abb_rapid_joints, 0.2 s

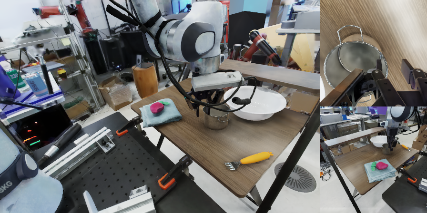R joints -14 30 12 -126 -11 155 -55, 543 -6 68, -2 3 -100, -87 49 3, 35. Camera 180 -333 420, 42 73 -53, 81 -57 -15
MoveAbsJ [-14.3,30.4,12.0,-125.8,-11.2,154.6,-54.6], vmax, fine, tool0;
g_MoveTo 35.0;

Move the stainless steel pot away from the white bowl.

MoveAbsJ [-12.2,32.3,9.7,-124.5,-13.7,156.6,-52.8], vmax, fine, tool0;
g_MoveTo 24.2;
